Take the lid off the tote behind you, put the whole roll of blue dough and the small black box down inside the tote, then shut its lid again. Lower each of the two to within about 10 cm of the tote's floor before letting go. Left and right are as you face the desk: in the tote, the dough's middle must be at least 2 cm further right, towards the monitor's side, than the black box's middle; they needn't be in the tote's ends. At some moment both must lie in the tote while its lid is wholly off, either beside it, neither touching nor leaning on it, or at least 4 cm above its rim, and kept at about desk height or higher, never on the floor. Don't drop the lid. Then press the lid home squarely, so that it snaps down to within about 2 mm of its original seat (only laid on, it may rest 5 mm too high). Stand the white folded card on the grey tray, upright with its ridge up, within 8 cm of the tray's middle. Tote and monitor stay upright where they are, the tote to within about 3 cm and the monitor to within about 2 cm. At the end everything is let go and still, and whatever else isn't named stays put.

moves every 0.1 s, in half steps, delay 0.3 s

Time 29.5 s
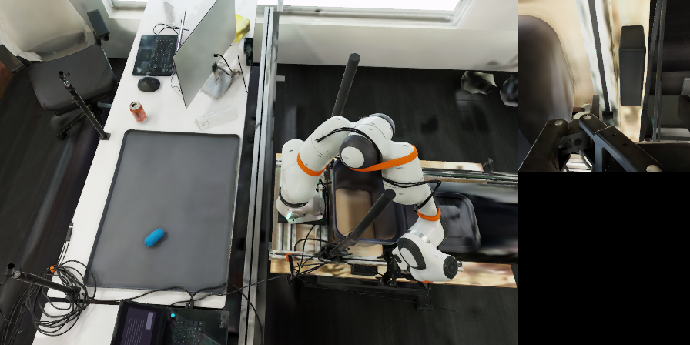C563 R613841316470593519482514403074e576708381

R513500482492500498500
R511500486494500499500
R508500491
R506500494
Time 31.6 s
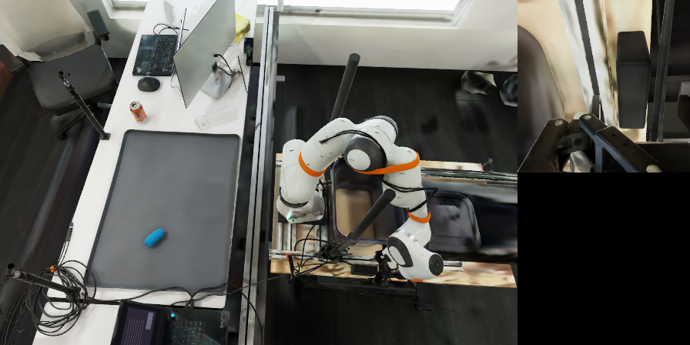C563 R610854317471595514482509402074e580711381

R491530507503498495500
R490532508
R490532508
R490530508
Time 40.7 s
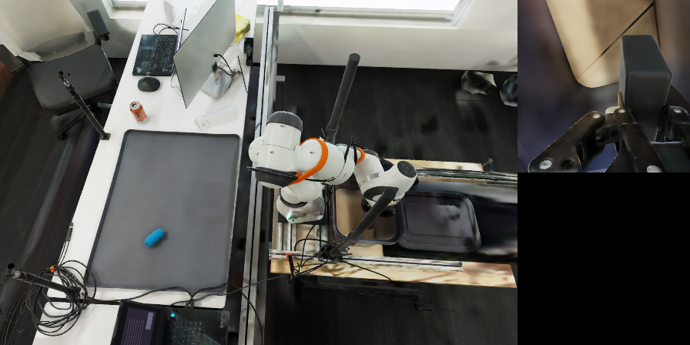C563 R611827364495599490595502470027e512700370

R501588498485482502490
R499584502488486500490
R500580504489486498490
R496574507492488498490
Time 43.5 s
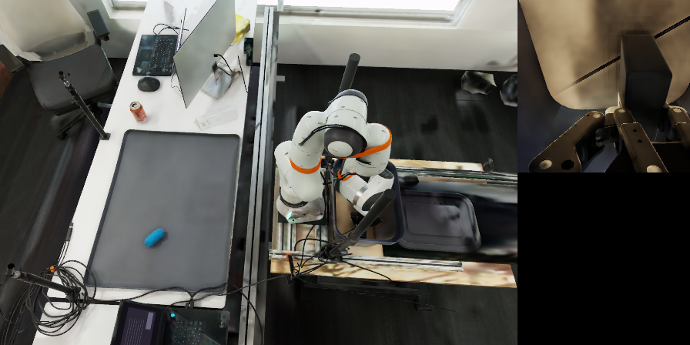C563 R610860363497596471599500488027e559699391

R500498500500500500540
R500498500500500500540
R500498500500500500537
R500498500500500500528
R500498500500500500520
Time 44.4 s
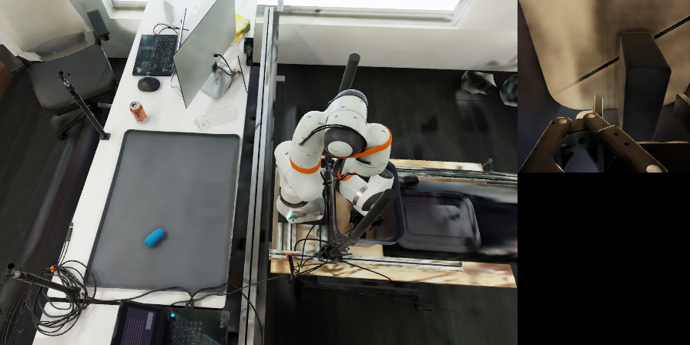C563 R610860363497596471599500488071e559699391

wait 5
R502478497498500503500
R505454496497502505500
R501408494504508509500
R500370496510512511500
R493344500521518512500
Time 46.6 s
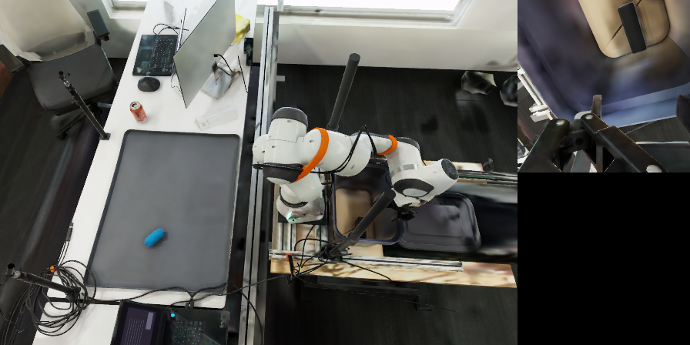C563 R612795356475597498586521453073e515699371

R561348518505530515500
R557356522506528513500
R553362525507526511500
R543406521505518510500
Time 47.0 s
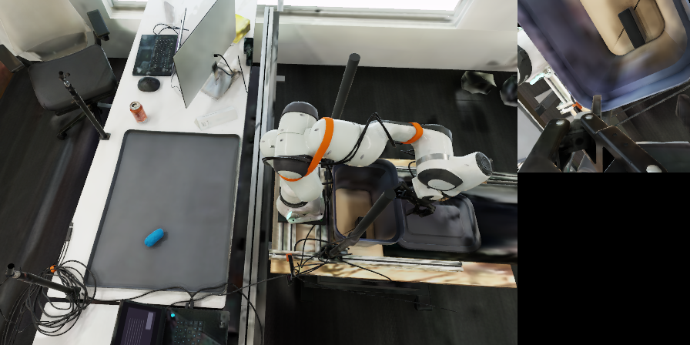C563 R618773355471596506576527441073e522697375

R536448517504510509500
R528480515502504508500
R522496513503502507500
R520498514504502505500
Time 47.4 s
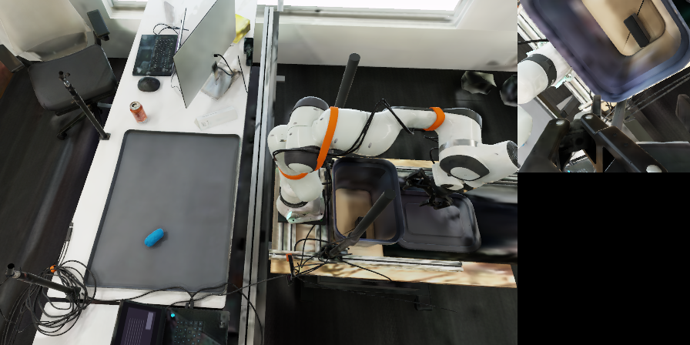C563 R622755357470595511568530433073e530695378

R517496515504502505500
R514496511
R512498507
R509500505
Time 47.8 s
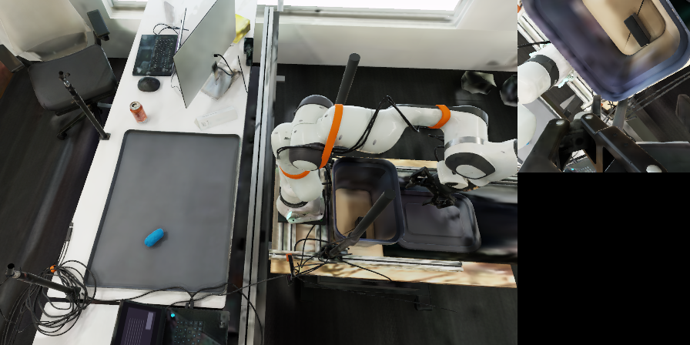C563 R624754357468594512567531432073e533695379

hold
hold
R497498498
R494498499
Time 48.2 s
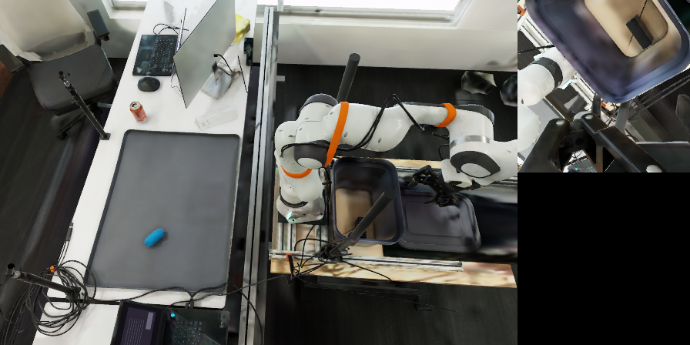C563 R626753359467594512566532432073e536695381

R496500500
R497500501
hold
hold
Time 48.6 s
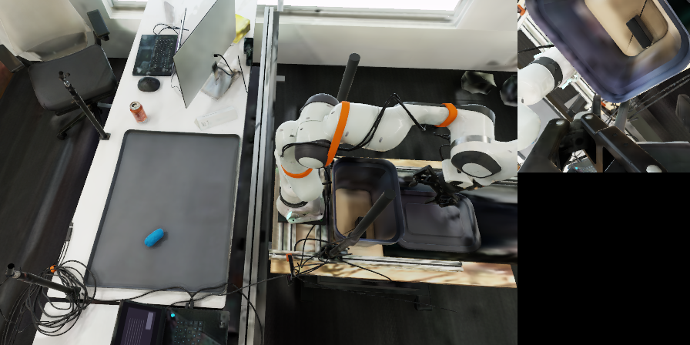C563 R626753358466593512566533432073e537695381

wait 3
R496502502
R496502502
R496504502
R496504502
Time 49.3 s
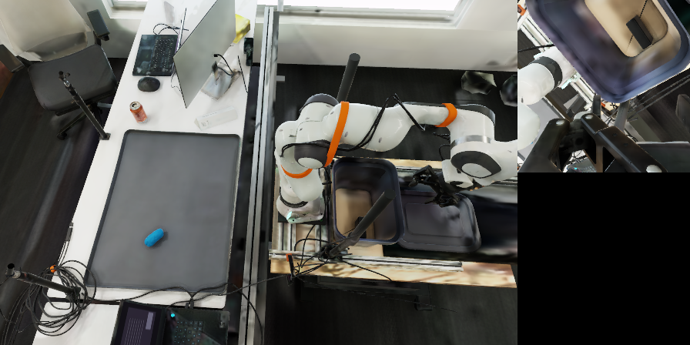C563 R626753358467594512566532432073e536695381

R499504502
hold
hold
hold
hold
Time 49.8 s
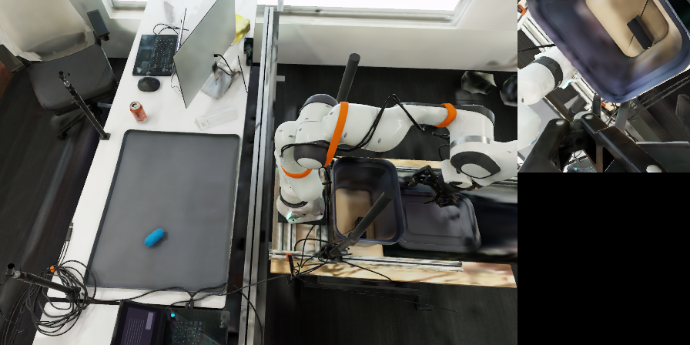C563 R626753358467593513566533433073e536695380

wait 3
R493490468503506495500e492500493
R468460385508518484500e470502480
R415420272512536465500e437506462
R422424292511530467500e442506468
R347398229513540452500e410512463
R384426316507528465500e435510475
R301412264501540456500e418514481
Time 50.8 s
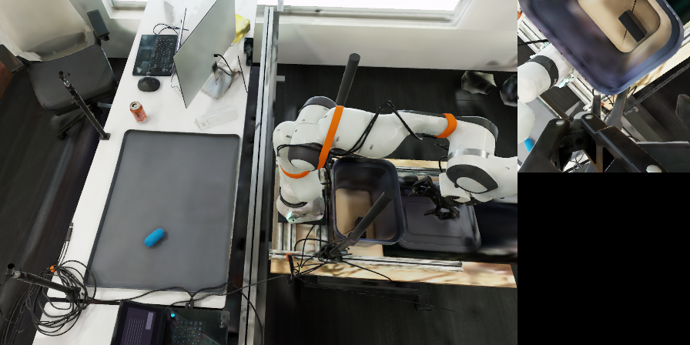C563 R620749342475595518561530427073e532696378

R353438337497528470500e447510491
R258430301492540463500e426516500
R322450365492528474500e452510502
R244448356488536469500e436516510
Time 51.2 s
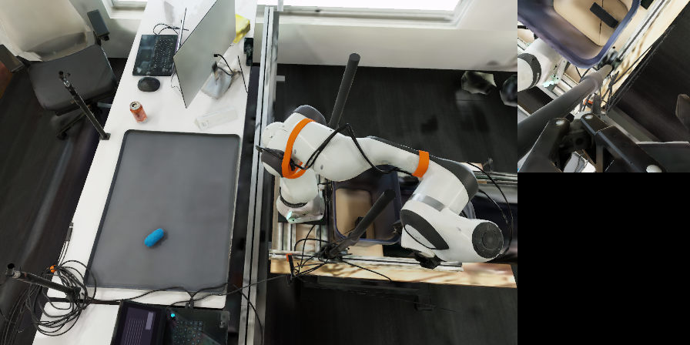C563 R595737308501597526551522417073e518698373

R319462406489526479500e460510509
R281464413486530480500e457512514
R317472439488524486500e468510514
R376478458490516494500e489502507
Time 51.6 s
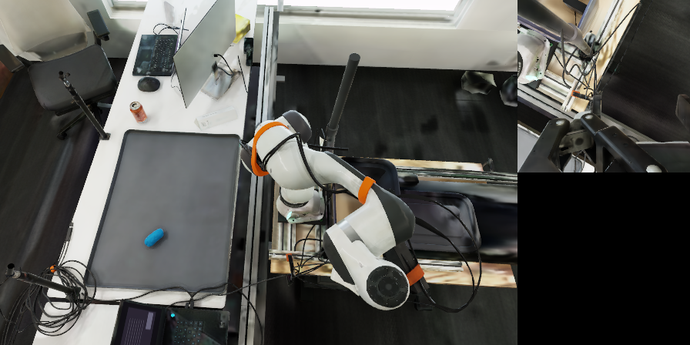C563 R561730285522595522538512408073e506701374

R437484476493508500500
R485488486496502507500
R500492488497500510500
R500494488497500510500
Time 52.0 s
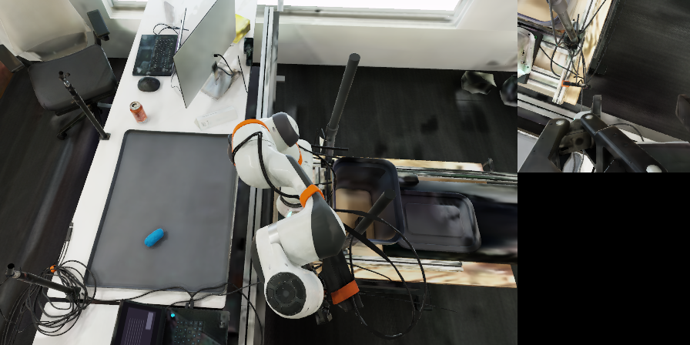C563 R535727277535593514527504404073e498703376

R497492489497502510500
R493494489498502508500
R492496490499500506500
R491498495
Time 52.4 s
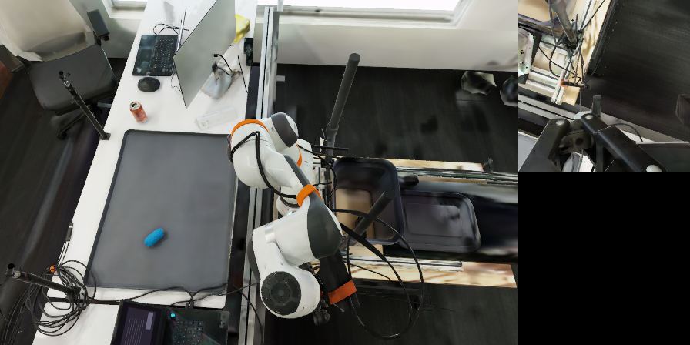C563 R535727277535593514527504404073e498703376

R494500499
R498500503
R499500506
R500500507
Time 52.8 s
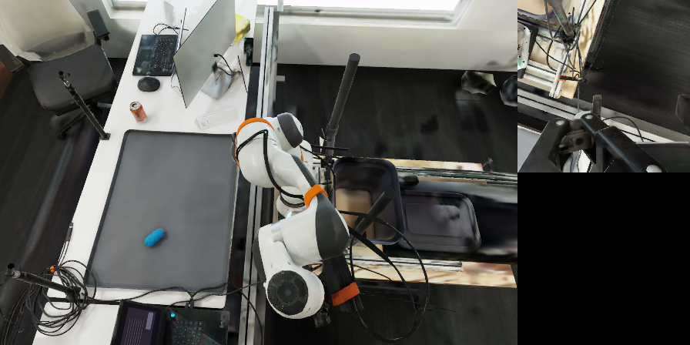C563 R534726275532594512527503404073e501702376

R501500505
R504500505
R505500503
R505500503
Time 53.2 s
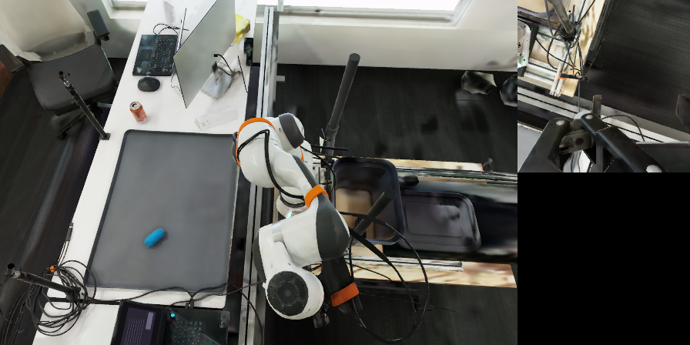C563 R534726275531594512527504404073e501702376

R503500502
hold
hold
hold
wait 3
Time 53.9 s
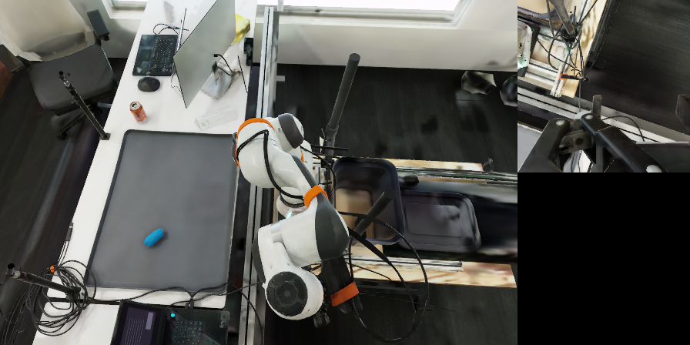C563 R534726275532594513527504404073e501702375

hold
R497504498e498500503
R483512490497502501500e495502504
R458526477496502500500e490504505
R425544462491502499500e485506505
R390564446487500499500e477508507
R359582436481498500500e472510509
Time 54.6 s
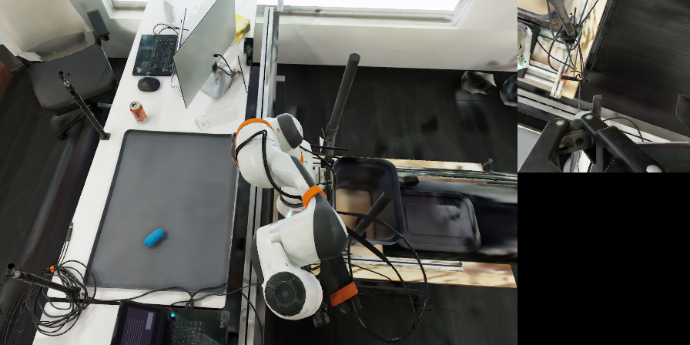C563 R533726275532594513527504404073e500702375

R331600436480496502500e468514511
R309614442478494506500e464514513
R288628453477494507500e462516517
R269638469477492512500e462516521
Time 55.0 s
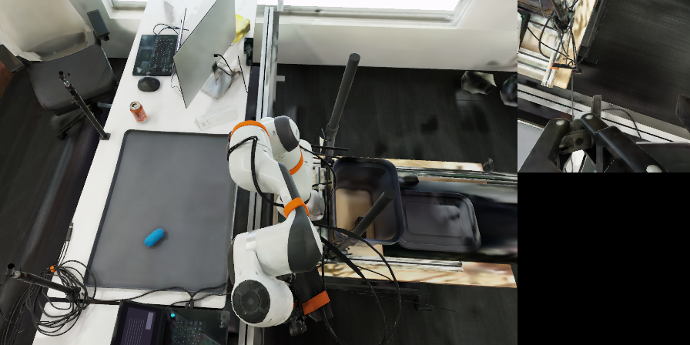C563 R518734269534594509527499404073e497704376

R254648490477490514500e461518526
R323608499483490513500e476510521
R318614517484488516500e477510523
R299626536483486520500e477510526
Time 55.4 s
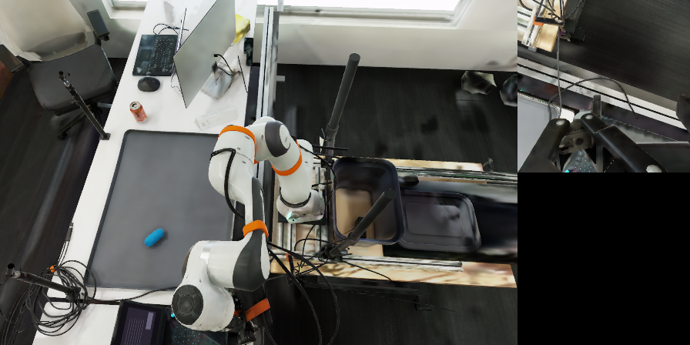C563 R486752264533594501529491405073e491707378

R262652567484484527500e476512532
R321618558489486522500e484508527
R319624580489484522500e479510532
R313630602492480525500e480512533
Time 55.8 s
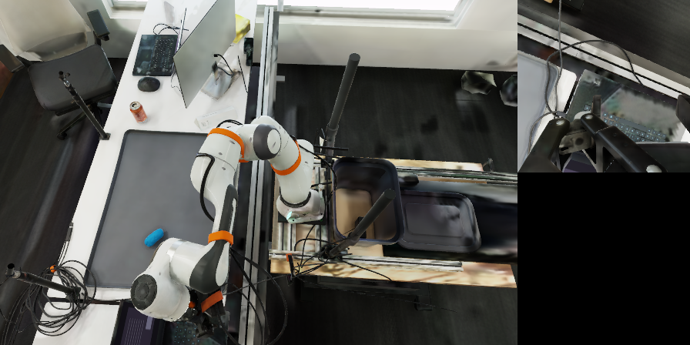C563 R456770267529596494533485407073e485710381

R291650638494476529500e480512537
R348614610496482523500e487508530
R357616626497480521500e485510533
R364616642500476523500e487510534
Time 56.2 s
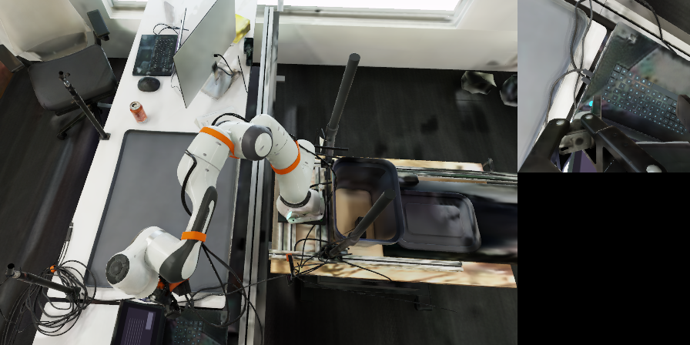C563 R426790281522597492540483410073e480713385

R356628675503472525500e489510538
R362632695504470524500e489512542
R380628696506470522500e488512544
R405614686507470520500e491510542
